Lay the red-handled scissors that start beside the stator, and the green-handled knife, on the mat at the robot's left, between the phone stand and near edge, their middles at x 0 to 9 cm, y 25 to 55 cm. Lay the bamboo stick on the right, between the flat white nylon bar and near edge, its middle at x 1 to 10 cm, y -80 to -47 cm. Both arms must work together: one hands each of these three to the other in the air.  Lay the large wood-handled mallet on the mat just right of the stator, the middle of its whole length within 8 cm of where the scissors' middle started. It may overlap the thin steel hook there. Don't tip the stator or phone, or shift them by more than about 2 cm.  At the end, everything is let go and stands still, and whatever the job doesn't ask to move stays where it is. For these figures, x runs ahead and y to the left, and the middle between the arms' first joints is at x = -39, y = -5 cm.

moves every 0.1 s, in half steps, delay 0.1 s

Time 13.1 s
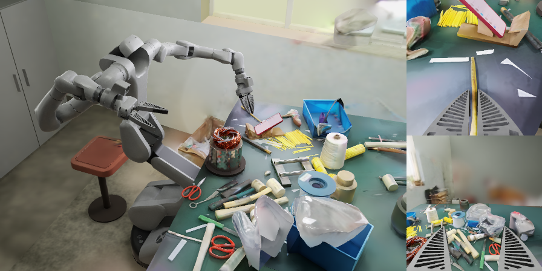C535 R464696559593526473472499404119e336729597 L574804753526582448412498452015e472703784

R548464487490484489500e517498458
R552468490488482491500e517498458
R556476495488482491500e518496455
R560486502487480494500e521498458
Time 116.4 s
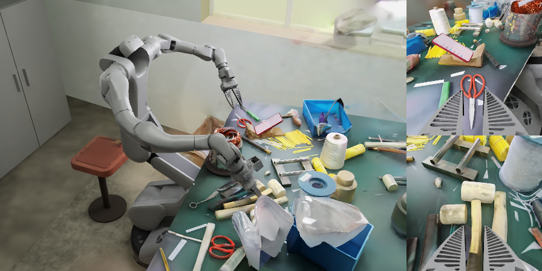C535 R563800567543587525550500414040e448723563 L552787743532565431408505462043e445697794

hold
hold
R498488501500500500506
R498476501500500500506
R498470501
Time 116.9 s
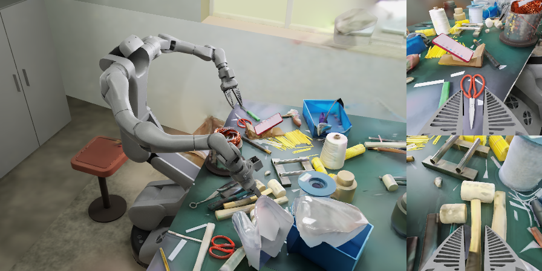C535 R562799567542587525551500414045e448722562 L552787743532565431408505462043e445697794

R500464500
R500462500
R502466499
R499466498502502499522
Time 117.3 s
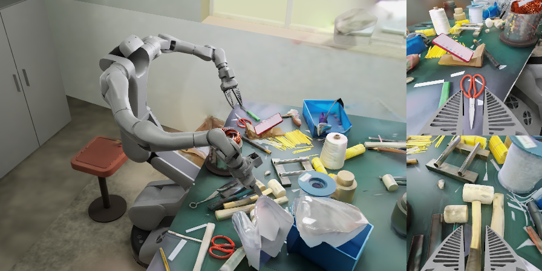C535 R562794567542587525551500414045e447720561 L552787743532565431408505462043e445697794

R497464497502502499522
R495462498500500500511
R495460498
R494462496
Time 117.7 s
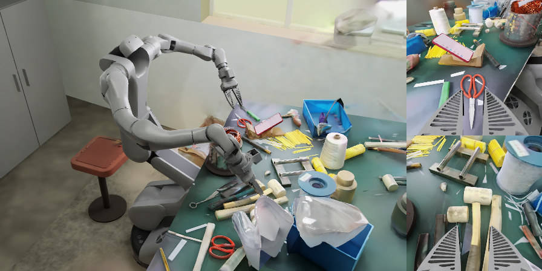C535 R560788566542587525551500414065e447718559 L552787743532565431408505462043e445697794

R494470496
R499480498
R503488501
R503490501
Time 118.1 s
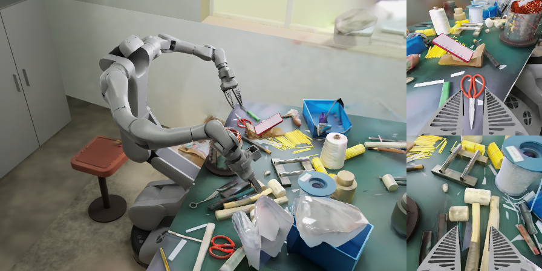C535 R559785565542588524551500414065e446717558 L552787743532565431408505462043e445697794

R503492501
R503492503
R503492503
R503492501
R501496502
hold
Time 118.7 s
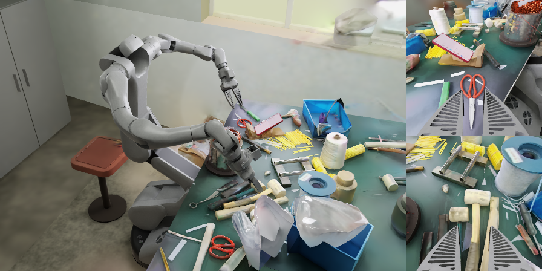C535 R559784565542587525551500414065e446717558 L552787743532565431408505462043e445697794

hold
hold
hold
R504510501500502500476
R509522501500502500476
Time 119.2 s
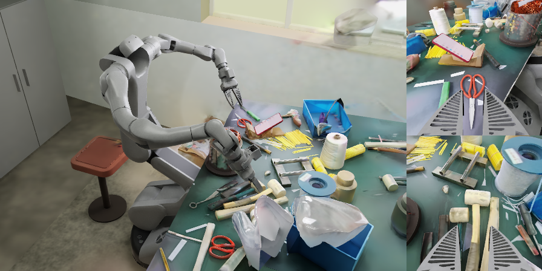C535 R560784566543587525550500414051e446717558 L552787743532565431408505462043e445697794

R510530503500502500491
R511530502
R510526503
R509524501
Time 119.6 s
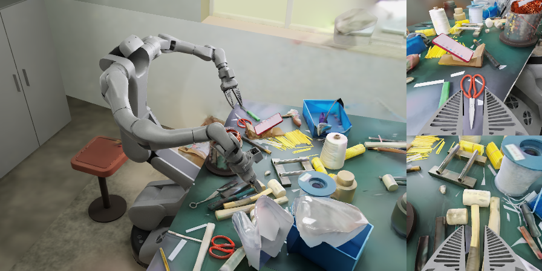C535 R562789566543587525549501413041e448719560 L552787743532565431408505462043e445697794

R506526500500502500500
R506526500
R503518501
R503514501
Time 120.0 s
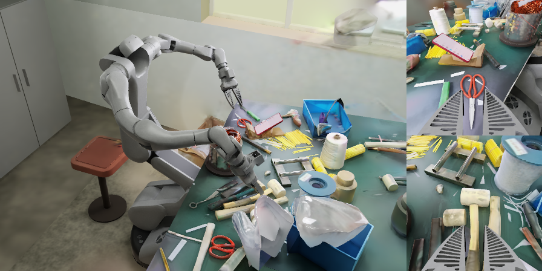C535 R563792567543587525548501412041e449720562 L552787743532565431408505462043e445697794

R499516498
R499518498
R499518498
R499516498
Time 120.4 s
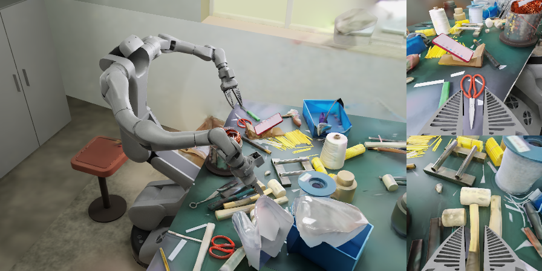C535 R564794567543587525548501412041e449721562 L552787743532565431408505462043e445697794

R499516498
R499516496
R499516496
R499516496
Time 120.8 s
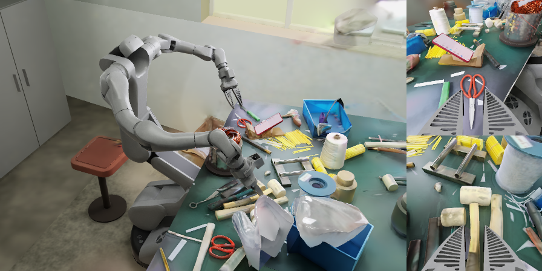C535 R564796567543587525548501412041e449721563 L552787743532565431408505462043e445697794

R499512498
R497514499
R497516499
R497516499
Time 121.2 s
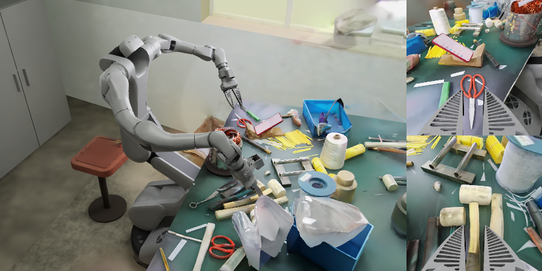C535 R564797567543587525548501412041e449722563 L552787743532565431408505462043e445697794

R499516496
R499516496
R499516498
R497514499
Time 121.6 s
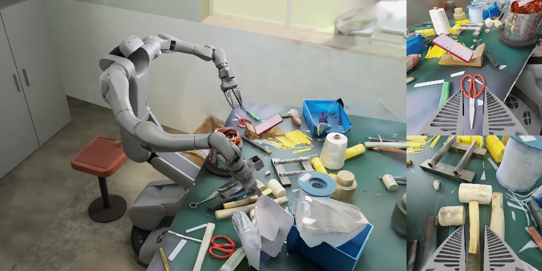C535 R564799567544586525548501412041e449722563 L552787743532565431408505462043e445697794

R497510497
R497508497
R497508497
R497508497498500501460
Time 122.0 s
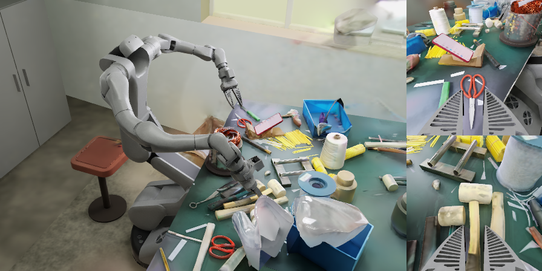C535 R564799567543587525548501412041e449723563 L552787743532565431408505462043e445697794

R497506497498500501460
R499506496498500501469
R499506496498500501469
R499504496498500501469
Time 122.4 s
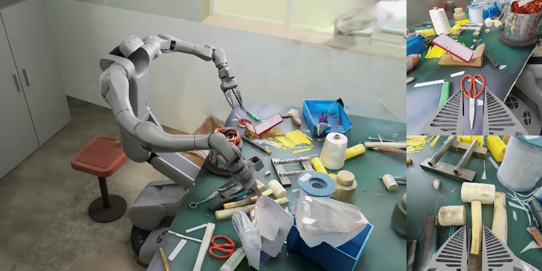C535 R564800567543587525549501413031e449723563 L552787743532565431408505462043e445697794

R499504496
R499504496
R499504496
R499504496
R499504496
R499504496
R499504496
R499504496
R499504496
R499502496
R499502496
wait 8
R499502498500500500514
R499502498500500500511
R499502498500500500510
hold
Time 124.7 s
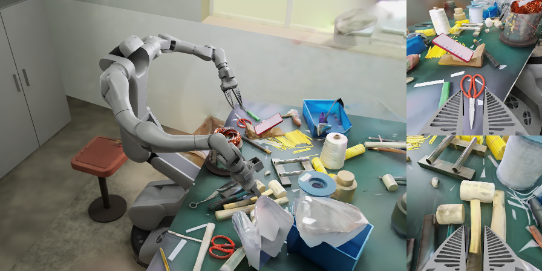C535 R563800566543587524548500413040e448723563 L552787743532565431408505462043e445697794

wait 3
R499486503500500500506
R498474501500500500506
R499466498
R501462497
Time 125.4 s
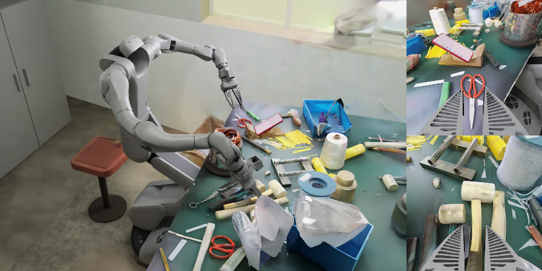C535 R563798566543587524549500413045e448722562 L552787743532565431408505462043e445697794

R502462499
R502466499
R499468498502502499521
R495466498502502499521
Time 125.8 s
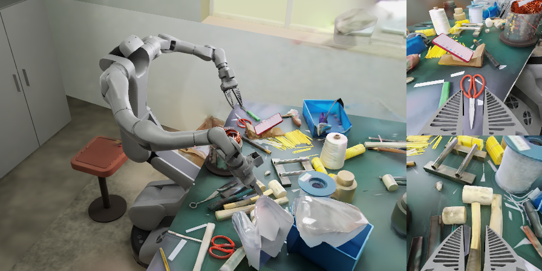C535 R562792566543587524548500412055e448720561 L552787743532565431408505462043e445697794

R494464496500500500511
R494464494
R494464494
R494472496
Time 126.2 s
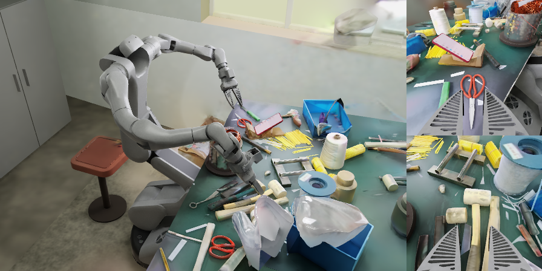C535 R560787565542587524549500413065e447718559 L552787743532565431408505462043e445697794

R497482499
R500488500
R503490501
R503492501
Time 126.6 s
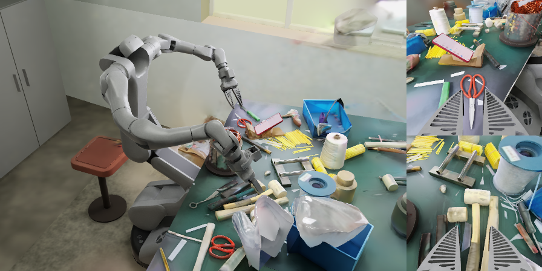C535 R560785565542587524549500413065e446717558 L552787743532565431408505462043e445697794

R503492501
R503494501
R501496502
hold
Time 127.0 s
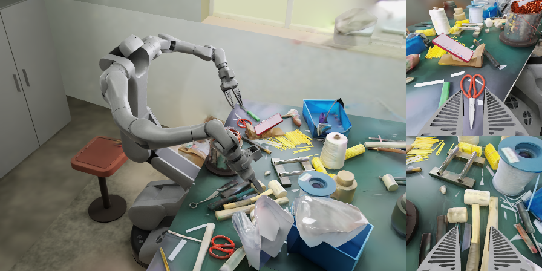C535 R560784565543587524548500412065e446717558 L552787743532565431408505462043e445697794

hold
hold
hold
R504512501500500500477
R509522501500502500476
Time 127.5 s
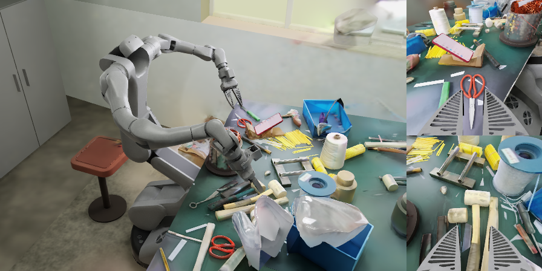C535 R560784565543587524548501412052e447717558 L552787743532565431408505462043e445697794

R513528500499502498490
R511528502
R509528501
R508524499
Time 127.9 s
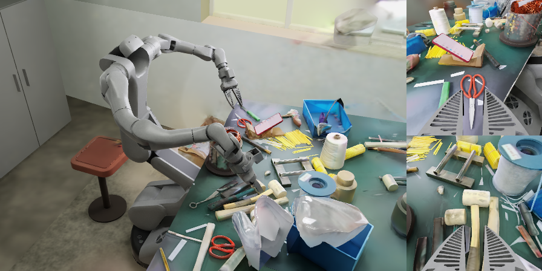C535 R563789565544587524547501412040e448719560 L552787743532565431408505462043e445697794

R506524500
R504524501
R502520499
R499518498
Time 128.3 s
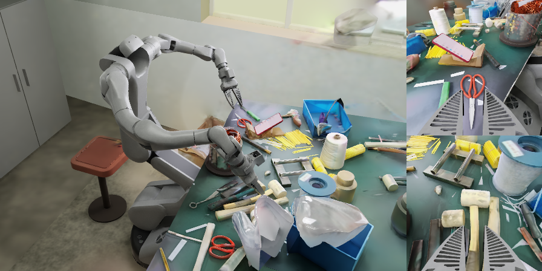C535 R564792566544586524547501412040e449720562 L552787743532565431408505462043e445697794

R499520498
R497522499
R497522499
R497520497
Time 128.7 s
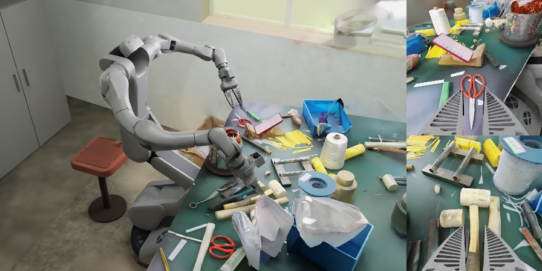C535 R564794566544586524547501412040e449721562 L552787743532565431408505462043e445697794

R497520497
R497518499
R497518499
R497518497
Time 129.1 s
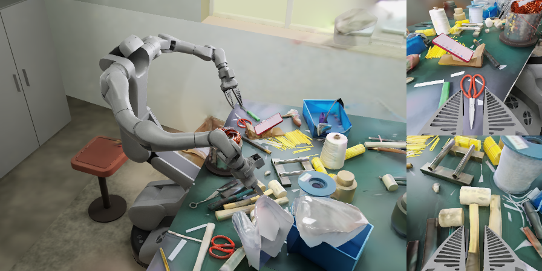C535 R564795566544586524547501412040e449721563 L552787743532565431408505462043e445697794

R497516497
R497516499
R497516499
R497518497
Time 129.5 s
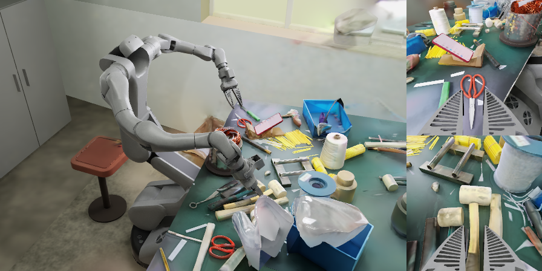C535 R564797566544586524547501412040e449722563 L552787743532565431408505462043e445697794

R497518497
R497518499
R497518499
R497514497
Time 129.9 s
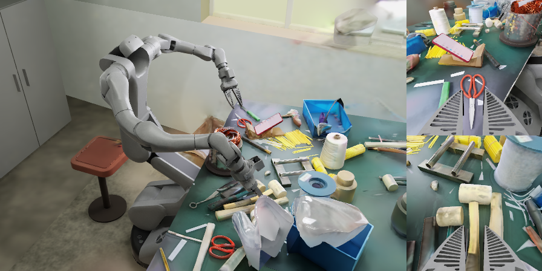C535 R564799566544586524547501412040e449722563 L552787743532565431408505462043e445697794

R497512497
R497510497
R495510498
R495510498499500503460
R497510497499500503460
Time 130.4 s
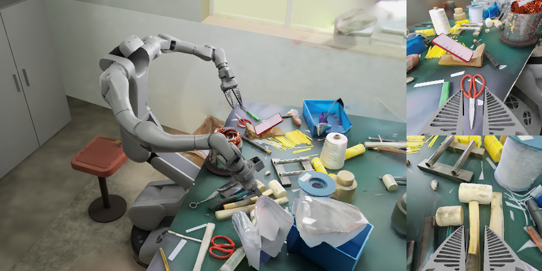C535 R564799566544586525547501412031e449723564 L552787743532565431408505462043e445697794

R498506494498500501470
R498506494498500501470
R498506494498500501470
R499506496
R498506494
R498506494
R498506494
R498506494
R498506494
R498506494
R498506494
R498506494
R498506494
R498506494
R498506494
R498506494
R497494497
R497482497
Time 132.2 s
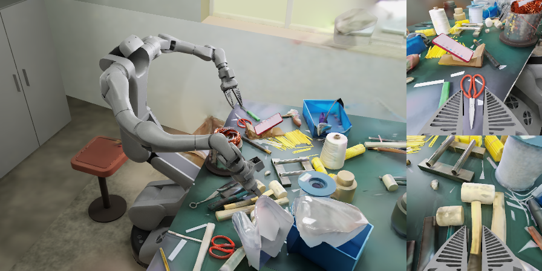C535 R564799566544587525548501412031e449722563 L552787743532565431408505462043e445697794

R497472497
R500466500
R501464504
R502462506
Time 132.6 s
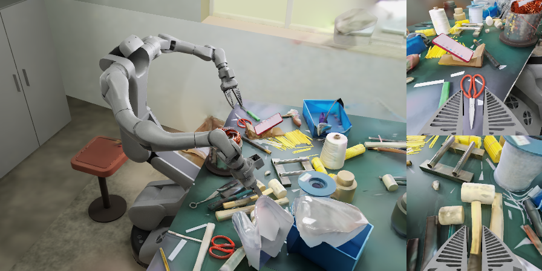C535 R563795565543587523547500412031e449721562 L552787743532565431408505462043e445697794

R504462505
R503466503
R503466503
R501464504
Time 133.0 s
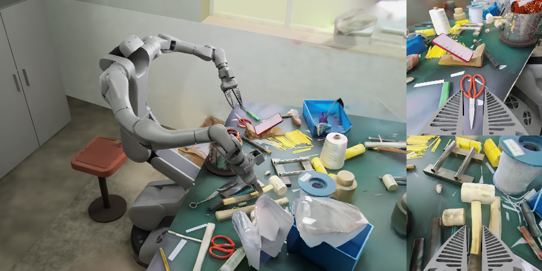C535 R563790566543587523547500412031e449718561 L552787743532565431408505462043e445697794

R503460501
R503458501
R503458501
R501460502
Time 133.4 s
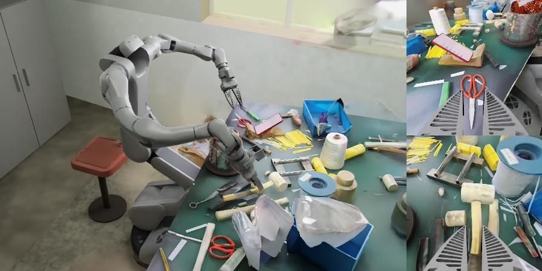C535 R563783565543587523547500412031e449716560 L552787743532565431408505462043e445697794

R501460502
R501466504
R503478503
R501488504
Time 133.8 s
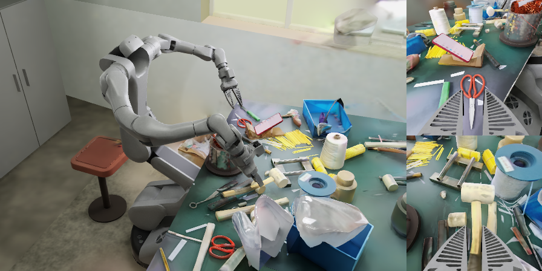C535 R562779565543587523547500412031e449714559 L552787743532565431408505462043e445697794

R501492504
R501494504
R501494504
R501494504
R501494504
R503494501
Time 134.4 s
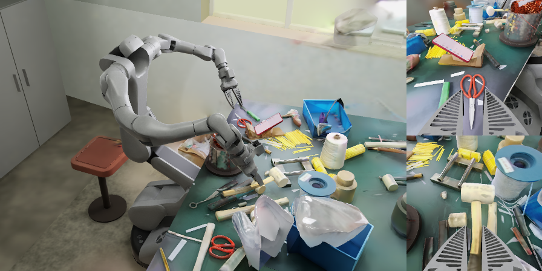C535 R562778565543587524547500412031e449714559 L552787743532565431408505462043e445697794

R503496501
hold
hold
hold
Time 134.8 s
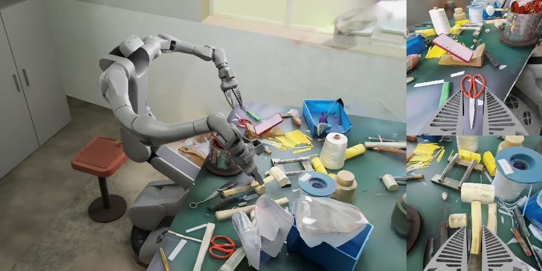C535 R563778566543587524547500412031e449713558 L552787743532565431408505462043e445697794

Re497500499
R500494500497496499490e496494495
R499492498492490496490e493486488
R498488501488482496490e491478482
R496482495486478497490e491468480
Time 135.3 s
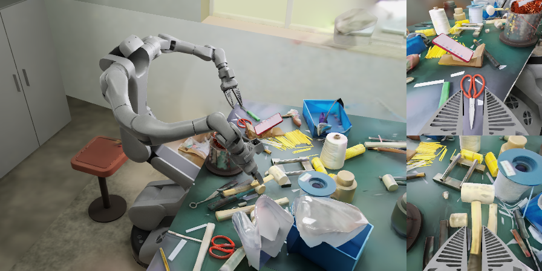C535 R562777566543588523553496415031e448711556 L552787743532565431408505462043e445697794

R491480493486476497490e487462475
R483480489486474497490e481456471
R472484487487472498490e476452468
R460486483487470500490e470450468
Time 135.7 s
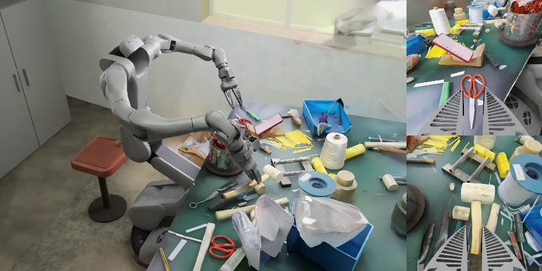C535 R557776565538590522568489427031e444703551 L552787743532565431408505462043e445697794

R448490480491470503490e463448469
R435494479495472504490e457448469
R424494478498474505490e449452470
R415498482500476506490e444454473
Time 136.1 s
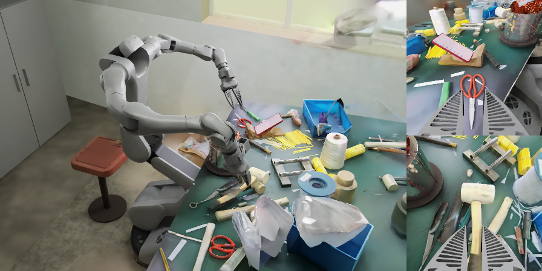C535 R542778561528593525582491443031e436694545 L552787743532565431408505462043e445697794

R407502489504478505490e440458475
R403500497508480505490e435464479
R402498505513482506490e437470484
R404498516517484505490e438476488
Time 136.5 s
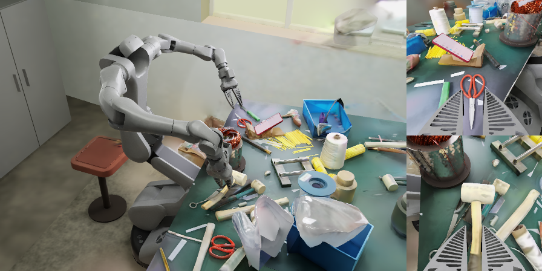C535 R520781560517592534590500456031e424687541 L552787743532565431408505462043e445697794

R411494524518486502490e439480490
R419492529517488500490e443486495
R429490532517490500490e450490497
R439490532517492500490e460494500
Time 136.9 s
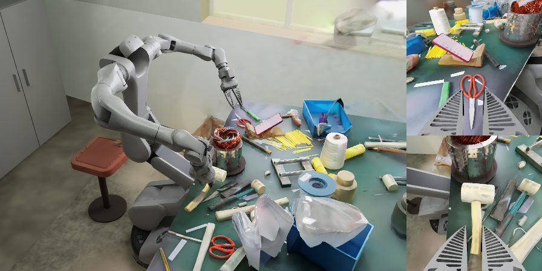C535 R502782565511588546593507464031e413684539 L552787743532565431408505462043e445697794

R453492530515492499490e466498500
R466494525510494498490e475500501
R479496518506496500490e484500502
R491498510e492500501
